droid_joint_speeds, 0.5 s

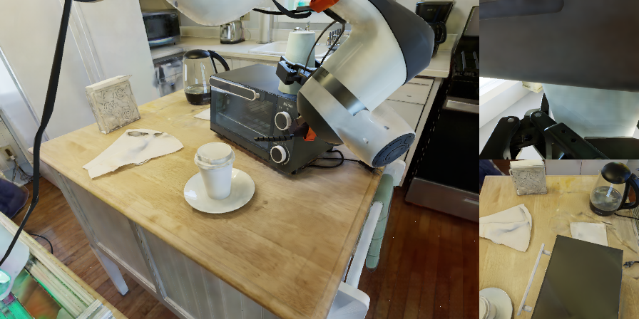R joints -37 51 -18 -84 105 70 -122, 638 -329 271, 68 72 18, -74 66 14, 78. Camera 24 -564 413, 70 47 -54, 54 -84 -4

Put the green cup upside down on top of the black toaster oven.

[0.00, 0.02, 0.00, 0.03, -0.01, -0.02, -0.10, 0.11]
